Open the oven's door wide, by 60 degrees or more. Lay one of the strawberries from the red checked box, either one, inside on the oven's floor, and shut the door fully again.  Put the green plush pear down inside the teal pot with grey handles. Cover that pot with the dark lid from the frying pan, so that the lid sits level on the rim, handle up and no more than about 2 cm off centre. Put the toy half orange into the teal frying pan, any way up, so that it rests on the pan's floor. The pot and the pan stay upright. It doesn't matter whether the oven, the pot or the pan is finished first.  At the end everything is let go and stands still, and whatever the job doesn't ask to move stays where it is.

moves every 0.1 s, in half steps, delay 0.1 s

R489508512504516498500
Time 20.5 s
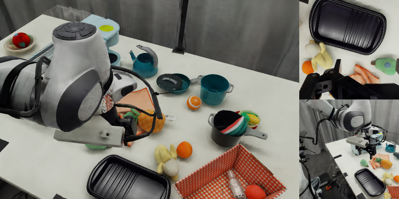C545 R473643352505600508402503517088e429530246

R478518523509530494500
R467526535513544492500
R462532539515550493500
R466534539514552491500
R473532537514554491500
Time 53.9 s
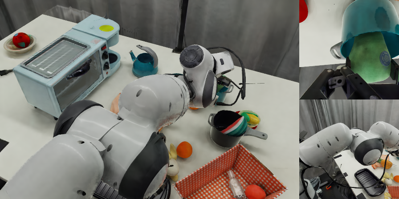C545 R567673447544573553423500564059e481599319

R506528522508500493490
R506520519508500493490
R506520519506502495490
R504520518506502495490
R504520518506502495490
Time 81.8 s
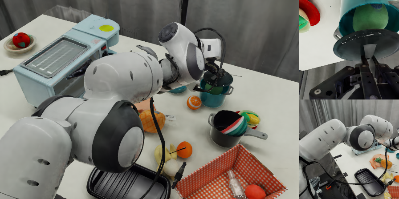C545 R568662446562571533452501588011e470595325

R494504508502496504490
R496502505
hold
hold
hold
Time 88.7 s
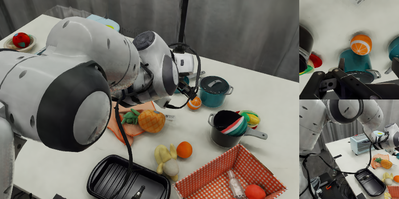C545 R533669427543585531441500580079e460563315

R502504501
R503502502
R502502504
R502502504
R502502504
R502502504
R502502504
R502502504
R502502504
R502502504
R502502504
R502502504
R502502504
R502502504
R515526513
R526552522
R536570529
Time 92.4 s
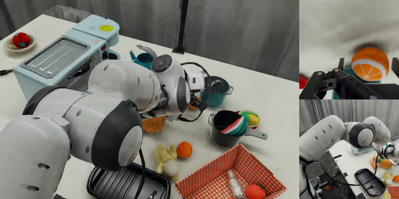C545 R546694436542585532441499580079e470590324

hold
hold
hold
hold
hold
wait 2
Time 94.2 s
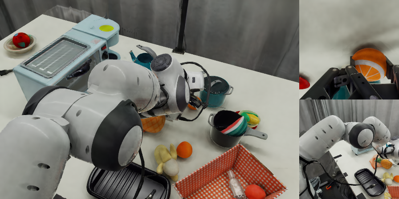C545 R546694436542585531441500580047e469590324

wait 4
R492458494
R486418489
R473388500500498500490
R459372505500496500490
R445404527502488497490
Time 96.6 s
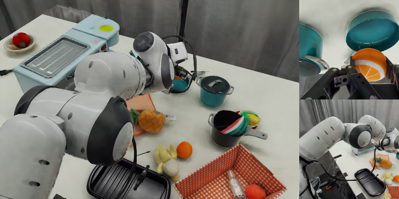C545 R530675462540577550422500562047e465593327

R495498531506492495490
R497498525505494496490
R499498519505496496490
R499498514
R500498510
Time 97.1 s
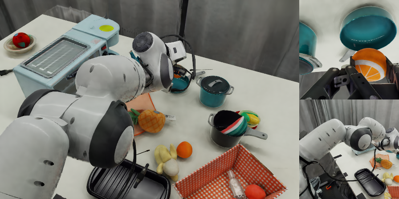C545 R529675465539576552420500561047e465596328

R500498510
R500498510
R500498510
R500500507
hold
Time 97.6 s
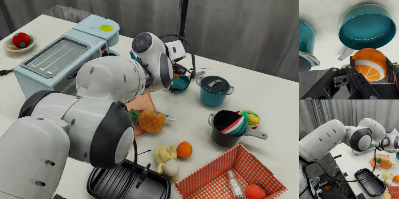C545 R529675466540575553420501559047e465597328

hold
hold
hold
hold
hold
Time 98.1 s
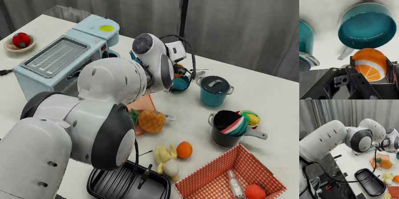C545 R529675466540575554420500560047e466598328

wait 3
R502524501
R502544504501500498490
R502558507
R502548507
R505540506
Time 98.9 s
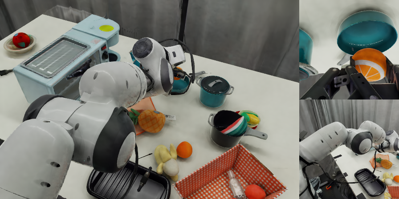C545 R529682466539575553420499560047e466601328

R507530508
R507526508
R507522508
R505516506
R506514505
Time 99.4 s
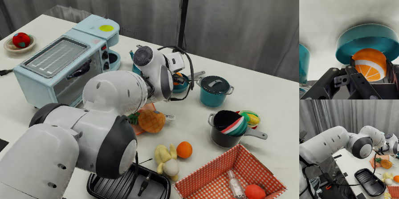C545 R529687466539575554420499560047e466607329

R505514504
R505516504
R505512504
R504510505
R504508505
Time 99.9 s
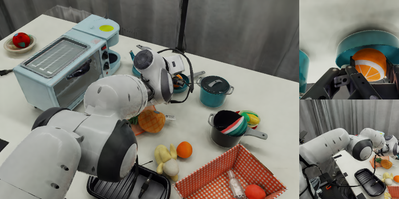C545 R529690466539575554420499560047e466610329

R504504505
R503502502
R503502502502500497517
R503500502501500496517
R503500502501500496517
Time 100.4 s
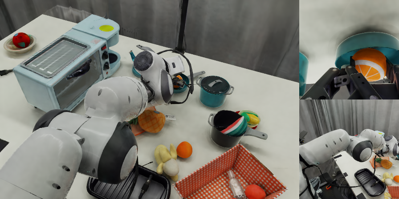C545 R529691467539574554420499560051e466611329

R500500503500500497510
hold
hold
hold
hold
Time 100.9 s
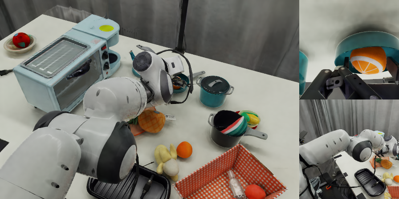C545 R529691467540573555420500559065e466612329

hold
hold
hold
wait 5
R494454491
R487406483
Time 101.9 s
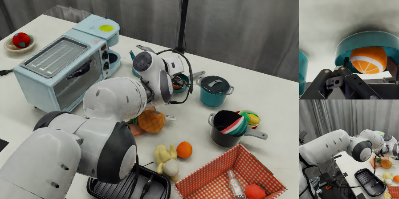C545 R529690467540573555420499560065e466609329

R467376471498496509500
R446364452495494516500
R420390436493488530500
R401420425490482537500
R406452426489480534500
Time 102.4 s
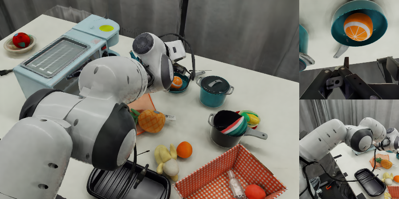C545 R525670466532575557420490559065e468592325

R399464425488478536500
R393468426490476537500
R401470435491478533500
R401462435492476531494
R400458434492476531494
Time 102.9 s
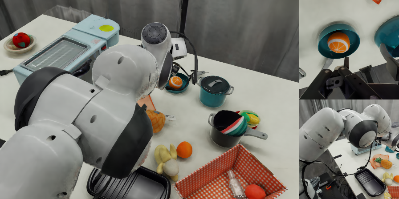C545 R512665458508582557419472552063e475578316

R400458436493476530500
R400454434493478530495
R397452431493478530495
R398454432494478528500
R398452432493476530494
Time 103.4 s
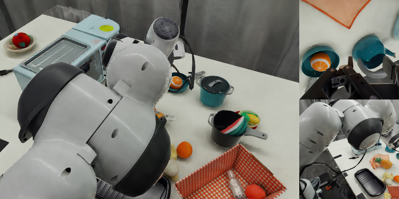C545 R499659452486582556422456545053e481573307

R398452430495476531494
R410458436495478526500
R412458438495478526500e511462451
R407458437496478529500e512468454
R411458442495480526500
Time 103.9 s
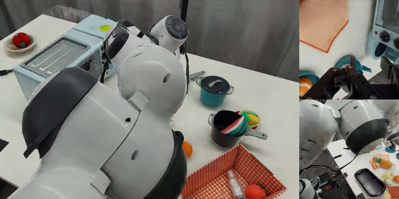C545 R484653444462577551430440539047e486569299

R410456441498480526500
R412456440498480526500
R416460443498480526500
R434470454500484517500
R442476460501486516500
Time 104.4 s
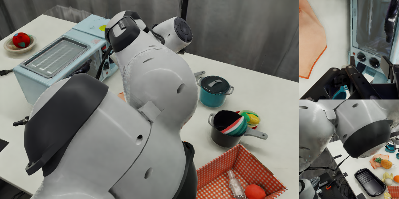C545 R470645436442568545441427534047e490568293

R446480465501486513500
R448480466501486513500
R453480470502488511500
R457480471501488508500
R461482472501490508500
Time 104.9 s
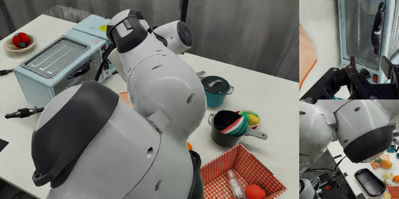C545 R464643433435563542446422532047e491569291

R465484474501490506500
R466484475501490506500
R466484475502490504500
R468486476502492504500
R474488478502492501500
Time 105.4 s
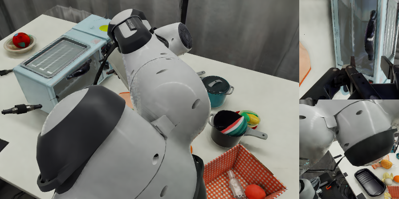C545 R461641431430559540450419531047e493569290

R478490479503492500500
R481492481501494498500
R483492483502494497500
R483492483502494497500
R483492483502494497500
R487494483
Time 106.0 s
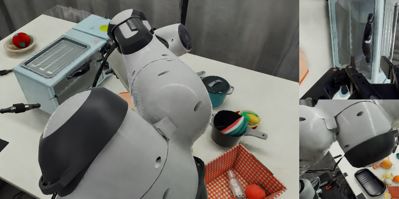C545 R459641430429558540451418530047e493570290

R492498487
R500500490
R502500494
R502500497
hold
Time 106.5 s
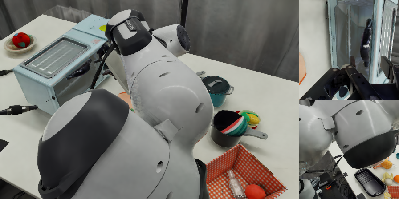C545 R457640428428558539450418528047e493569288

hold
hold
hold
R503504502
R503504502
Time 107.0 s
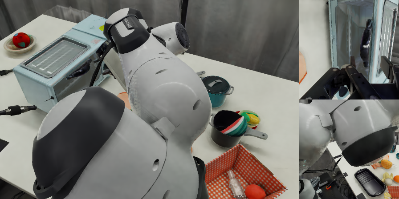C545 R457640428429559539449419528047e493568288

hold
hold
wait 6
R475514517
R455528531
R436540543
